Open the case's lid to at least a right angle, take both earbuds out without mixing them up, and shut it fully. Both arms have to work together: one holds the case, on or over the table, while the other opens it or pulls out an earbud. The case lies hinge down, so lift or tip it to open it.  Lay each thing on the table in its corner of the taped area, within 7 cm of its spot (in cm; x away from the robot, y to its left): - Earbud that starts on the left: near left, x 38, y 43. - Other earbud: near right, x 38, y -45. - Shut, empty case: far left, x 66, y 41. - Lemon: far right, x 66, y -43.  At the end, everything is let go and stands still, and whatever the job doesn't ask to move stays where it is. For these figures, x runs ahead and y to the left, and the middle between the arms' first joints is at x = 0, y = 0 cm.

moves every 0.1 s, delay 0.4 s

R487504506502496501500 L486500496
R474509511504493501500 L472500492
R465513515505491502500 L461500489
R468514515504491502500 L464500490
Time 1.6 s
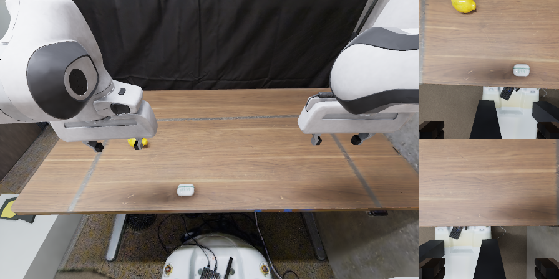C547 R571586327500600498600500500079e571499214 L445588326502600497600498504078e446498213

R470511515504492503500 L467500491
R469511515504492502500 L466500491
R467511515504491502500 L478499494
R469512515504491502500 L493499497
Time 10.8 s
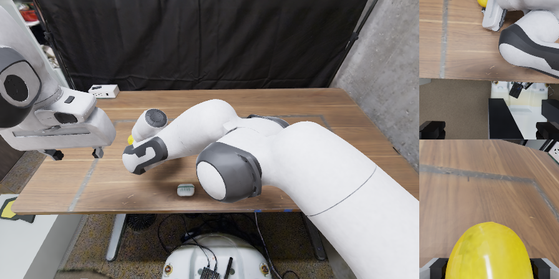C547 R418658396449577537522471593065e517573308 L424588320502600497600498504077e447500210

R504483498500500500495
R505469496500500500495
R508458495500500500495
R511461494499500499508
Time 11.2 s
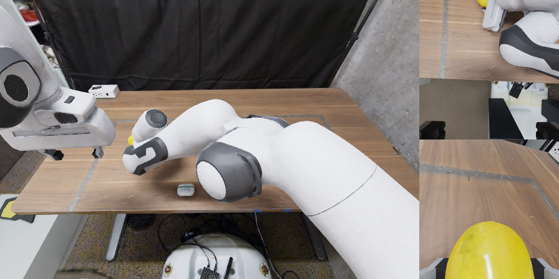C547 R418658396448577537523470593060e517571308 L424588320502600497600498504077e447500210

R521474496
R527479498
R534487500
R536494500
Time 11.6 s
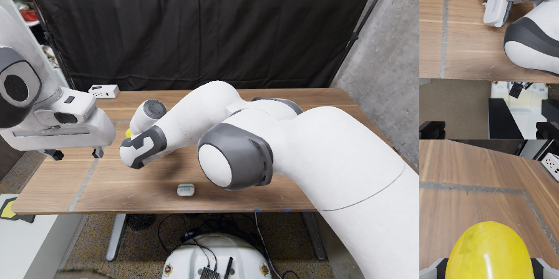C547 R420646395448577538523470593059e519560308 L424588320502600497600498504077e447500210

R536498501
R536498502500498501500
R535497502
R536497502
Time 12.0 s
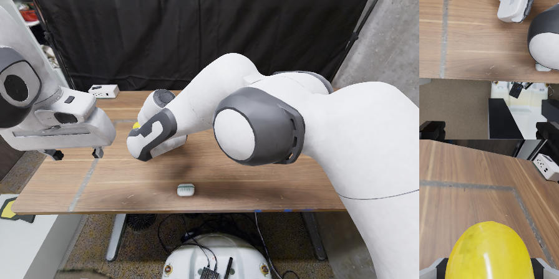C547 R431639395450578537523470593059e526547310 L424588320502600497600498504077e447500210

R535498501
R534497500
R535497501
R536497502
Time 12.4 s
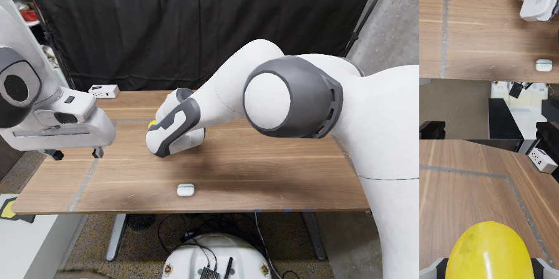C547 R446639397449578536522471593059e536542314 L424588320502600497600498504077e447500210

R535497501
R535497501501498500500
R535497501
R535497502
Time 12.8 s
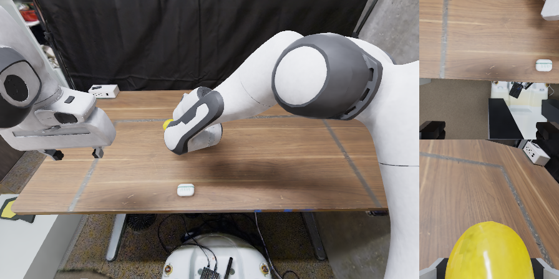C547 R461640398449578536522471593059e547538317 L424588320502600497600498504077e447500210

R535497501
R534496501
R535497501
R535497502
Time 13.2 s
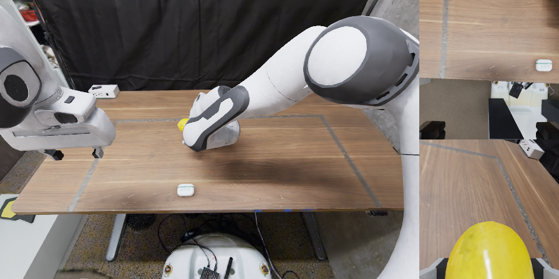C547 R476640400449578536521470593059e559536318 L424588320502600497600498504077e447500210

R534498502500498501500
R534497502
R534498502
R534498502
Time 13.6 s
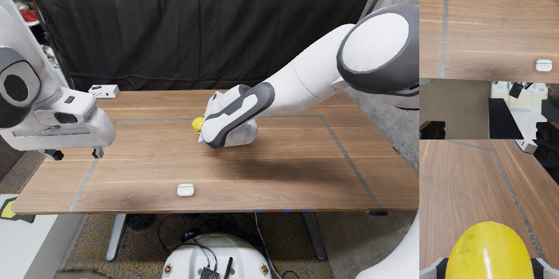C547 R491640401449578536521470593059e571535319 L424588320502600497600498504077e447500210

R532498502
R534498503
R535498502 L510509503
R534498501 L519519506
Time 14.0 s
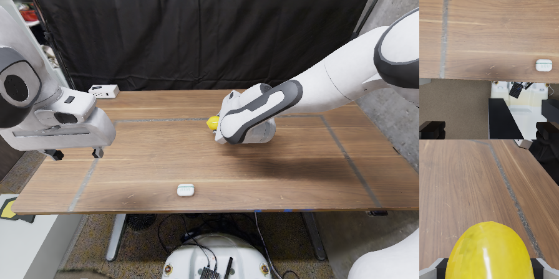C547 R506640402448577536520470593059e585535318 L424588320502600497600498504077e447500210

R533498502500498500500 L527526508
R533498503 L526525509
R534498503 L524522508501500500500
R534497503e531509487 L525523508
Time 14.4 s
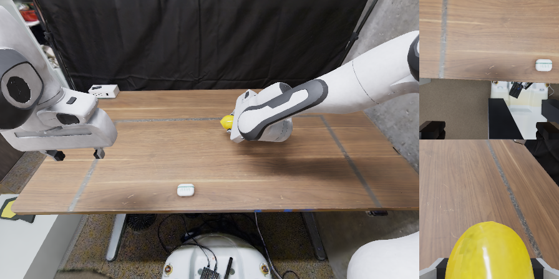C547 R520640404448577536520470593059e596536315 L426590321502600497600498504077e447500211

R533498502e530510486 L525525508
R534498503 L525524508
R534498504500498501500 L525523508501500500500
R532497504 L525523508
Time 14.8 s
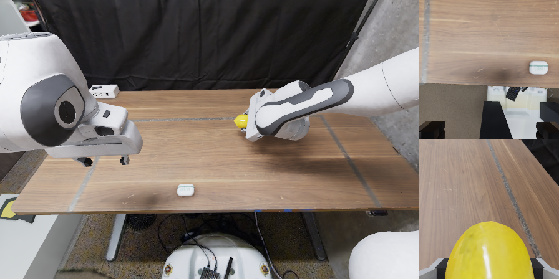C547 R535640405448578535519471594059e607538310 L436600323501600497600499504077e445497218

R534497504 L525524507
R535498503 L525525508
R533498503 L525524508501500500500
R533497504 L525523509
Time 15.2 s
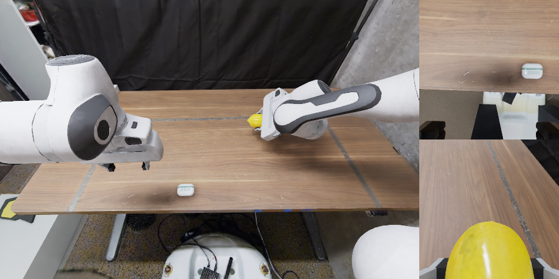C547 R549640407447578534519471594059e618542305 L446609326501600498600499503077e445494228

R534498504 L525523508
R534498504501498500500 L525524508
R534498504 L525524508500500500500
R534497504 L525524508
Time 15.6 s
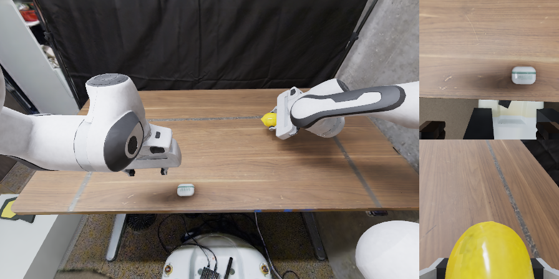C547 R564641408447577534518471594059e626545299 L455619329501600499600499503077e446492241

R534497504 L525524508501501500500
R533497504 L524525508
R533498504 L520527507
R534498504 L517529506
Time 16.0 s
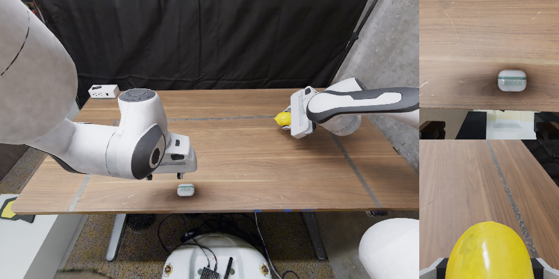C547 R579641409447577534517470594059e632549294 L465629331501600499600499503077e449493255

R534497504500498501500 L510532504
R534497504 L505534503
R532502505e503506498 L500521502
R531508505e502508501 L500506502
